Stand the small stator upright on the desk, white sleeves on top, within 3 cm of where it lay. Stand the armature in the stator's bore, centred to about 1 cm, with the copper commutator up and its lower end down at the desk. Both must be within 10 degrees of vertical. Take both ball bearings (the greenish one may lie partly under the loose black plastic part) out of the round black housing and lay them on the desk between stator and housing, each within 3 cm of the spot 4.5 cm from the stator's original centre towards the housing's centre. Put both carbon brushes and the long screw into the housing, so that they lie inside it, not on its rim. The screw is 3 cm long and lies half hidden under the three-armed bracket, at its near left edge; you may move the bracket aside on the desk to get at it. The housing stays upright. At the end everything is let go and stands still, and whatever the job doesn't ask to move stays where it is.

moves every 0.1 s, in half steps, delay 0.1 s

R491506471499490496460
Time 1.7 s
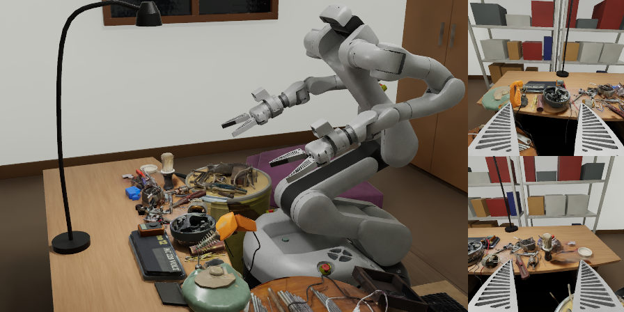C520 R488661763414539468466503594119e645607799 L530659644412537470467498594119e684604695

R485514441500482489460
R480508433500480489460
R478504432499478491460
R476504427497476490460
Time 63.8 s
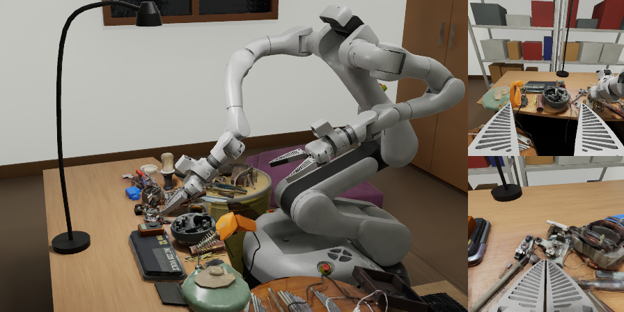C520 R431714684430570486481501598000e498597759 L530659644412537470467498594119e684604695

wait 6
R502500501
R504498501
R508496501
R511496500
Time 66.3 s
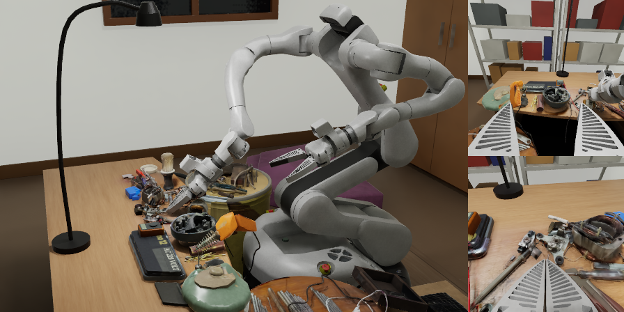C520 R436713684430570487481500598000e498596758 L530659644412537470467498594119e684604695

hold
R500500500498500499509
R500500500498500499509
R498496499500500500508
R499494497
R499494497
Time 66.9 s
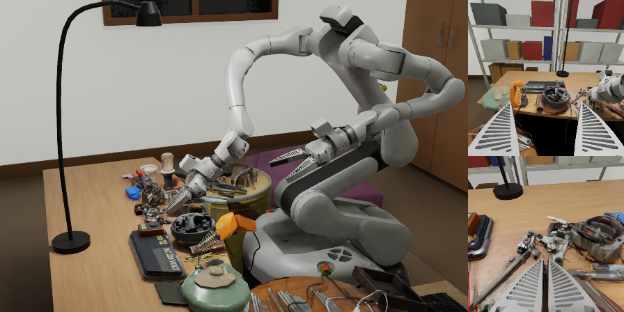C520 R435713684430570486481500598007e498596758 L530659644412537470467498594119e684604695

R498496499
hold
hold
hold
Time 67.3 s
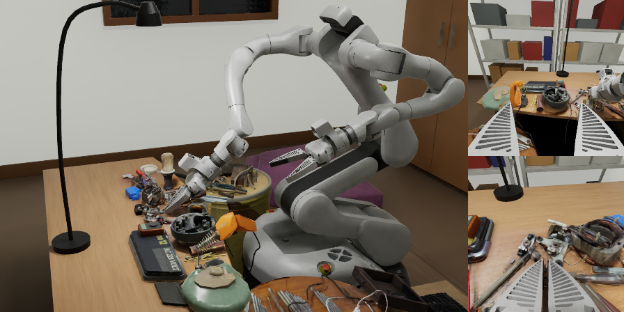C520 R434712684430570486481500598007e498595758 L530659644412537470467498594119e684604695

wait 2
R500502500
R497504501
R495504502
R495506502
R497506503
R499508504
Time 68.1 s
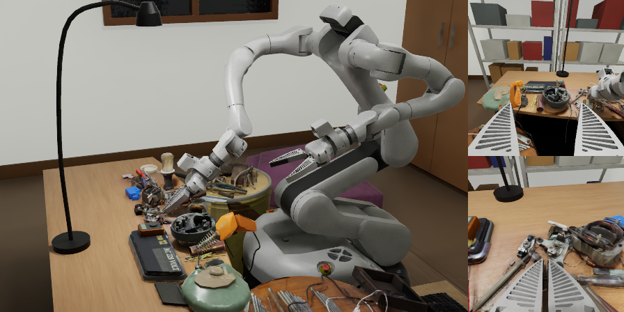C520 R433712684430570486481500598007e498595759 L530659644412537470467498594119e684604695

R499508504
R499508504
R499510504
R501510504
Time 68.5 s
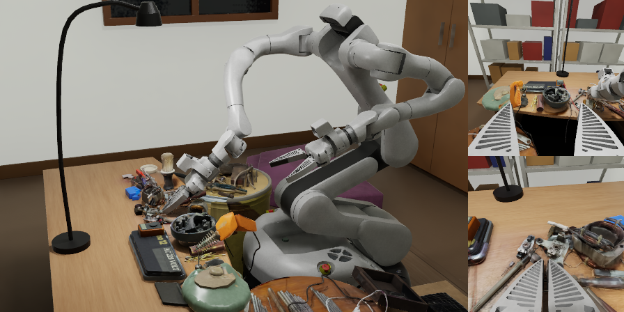C520 R433712684430570486481500598007e498596759 L530659644412537470467498594119e684604695

R503508503
R503508503
R501508503
R501510503
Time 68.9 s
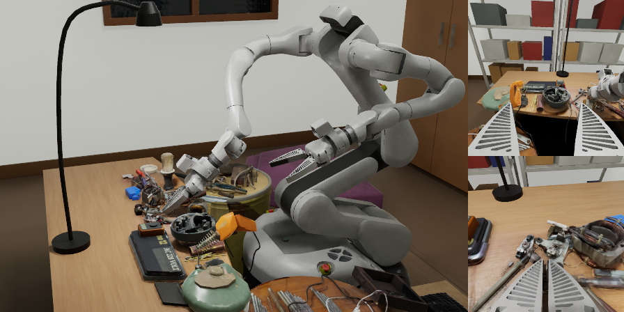C520 R433713684430570486481500598007e498596759 L530659644412537470467498594119e684604695

R501508503
R501506503
R501506503
R501506503
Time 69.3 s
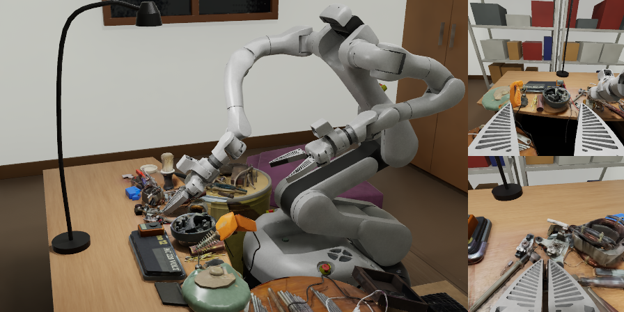C520 R433714684430570486481500598007e498597759 L530659644412537470467498594119e684604695

R500500500
hold
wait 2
R500500500500500500495
R500500500500500500495
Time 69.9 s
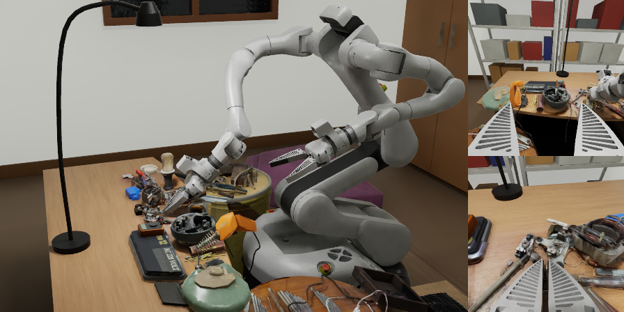C520 R433714684430570486481500598004e498597758 L530659644412537470467498594119e684604695

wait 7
R500496500
R497492501
R498478499
R499466497
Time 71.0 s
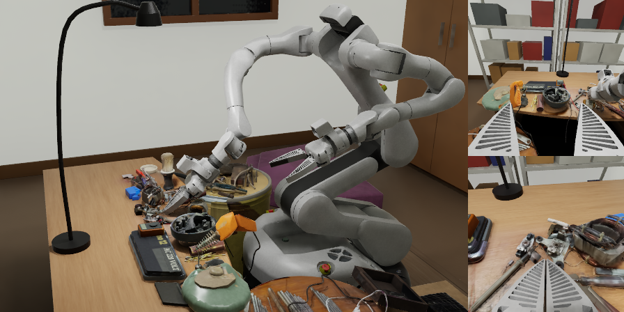C520 R433713684430570486481500598000e498596759 L530659644412537470467498594119e684604695

R499458496
R498454495
R495468496
R495484496
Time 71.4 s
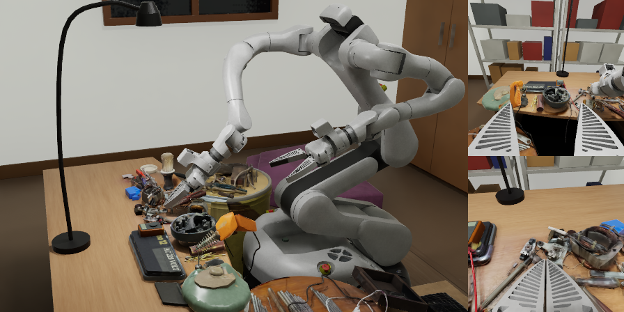C520 R434707683431571486480500598000e496591759 L530659644412537470467498594119e684604695

R496494499
R497494497
R497494497
R497494497
R496496499
hold
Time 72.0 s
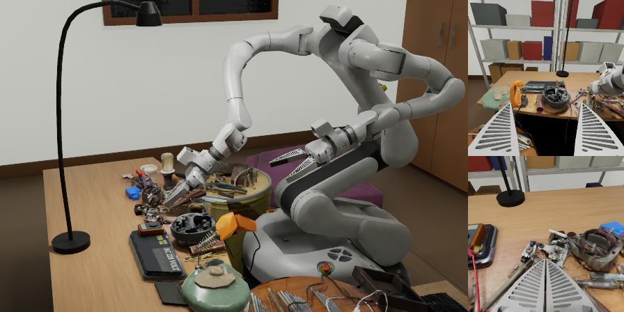C520 R434706683430570486481500598000e496590759 L530659644412537470467498594119e684604695

hold
R509476488500496500500
R517454476500494500500
R519458473501480498500
R517474476503466499500
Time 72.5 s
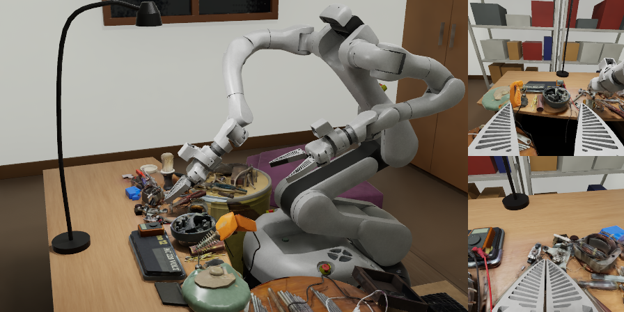C520 R436700680431571483477501597000e495585759 L530659644412537470467498594119e684604695

R514480480502462501500
R515482478503462499500
R516482478503462499500
R516482478502462501500
